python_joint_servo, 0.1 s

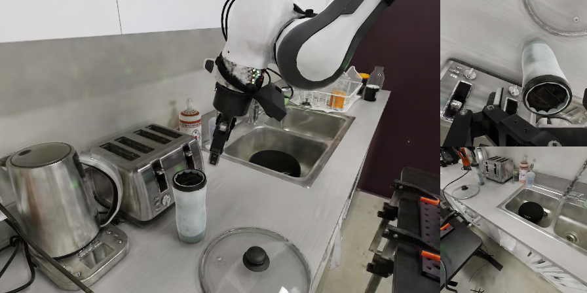R joints -4 19 21 -127 -18 159 8, 580 186 412, 22 7 -97, -38 92 -2, 87. Camera 296 624 703, 47 -75 -46, -84 -54 2
arm.servo_j([-0.076, 0.332, 0.364, -2.224, -0.306, 2.768, 0.132])
arm.gripper.move(0.087)

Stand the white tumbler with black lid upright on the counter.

arm.servo_j([0.103, 0.406, 0.235, -2.117, -0.387, 2.771, 0.487])
arm.gripper.move(0.088)
